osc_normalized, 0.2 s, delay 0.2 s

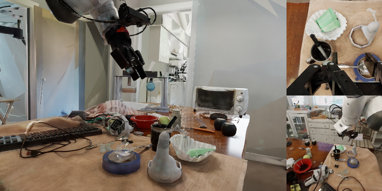R 554 67 264, 25 -48 -84, -94 -33 -9, 45. Camera 159 -368 262, 69 72 -10, 73 -69 4

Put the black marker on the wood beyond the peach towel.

[0.091, 0.007, -0.078, -0.055, 0.009, 0.235, -0.08]
